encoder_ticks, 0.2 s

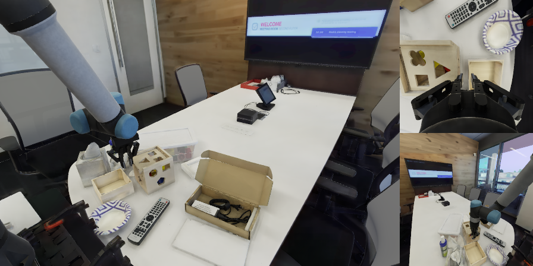R joints -170 -60 124 -154 -90 114, 453 217 138, 0 -1 -100, -97 23 0, 22. Camera 84 -487 650, 69 56 -46, 62 -78 -2
117,1366,3457,298,1022,3343,22

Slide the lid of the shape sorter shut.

112,1373,3446,302,1021,3339,22
